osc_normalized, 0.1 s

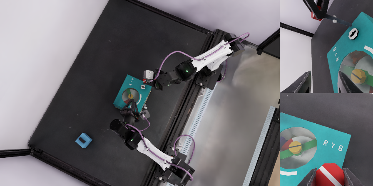R 298 -36 210, 76 27 -59, 37 -93 6, 23. L 309 100 209, 24 -92 -30, -49 15 -86, 27. Camera 192 275 1369, 9 -20 -98, -90 -43 0

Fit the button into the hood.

[-0.002, 0.004, -0.012, 0.003, -0.004, 0.001, 1.00, 0.000, 0.000, 0.000, 0.000, 0.000, 0.000, 0.39]
